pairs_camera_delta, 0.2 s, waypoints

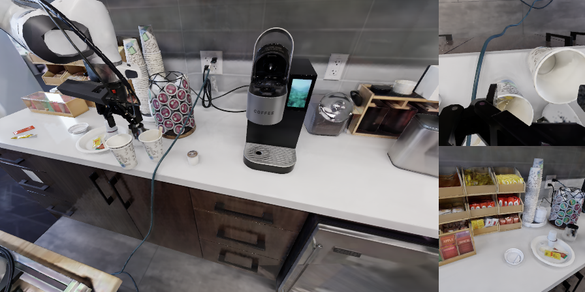R -318 -54 596, -7 79 61, -95 -25 21, 87. Camera 495, -3 -79 -61

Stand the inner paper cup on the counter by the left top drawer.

position x=+14 y=-5 z=+11 rotation rx=+1.8 ry=-0.8 rz=+0.1
